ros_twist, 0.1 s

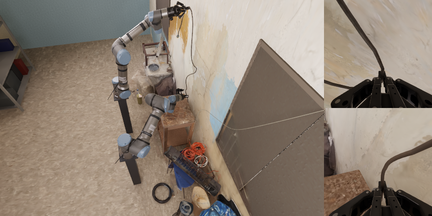R 739 208 719, 75 45 -49, 66 -56 50, 8. L 682 318 1648, 97 -15 19, -4 67 74, 8. Camera 125 -1174 2312, 14 62 -77, 97 -22 0

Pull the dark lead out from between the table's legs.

right_twist: {linear: {x: 0.001, y: 0.000, z: 0.009}, angular: {x: 0.00, y: 0.00, z: 0.00}}
right_gripper: {position: 0.000}
left_twist: {linear: {x: 0.000, y: 0.000, z: 0.000}, angular: {x: 0.00, y: 0.00, z: 0.00}}
left_gripper: {position: 0.000}
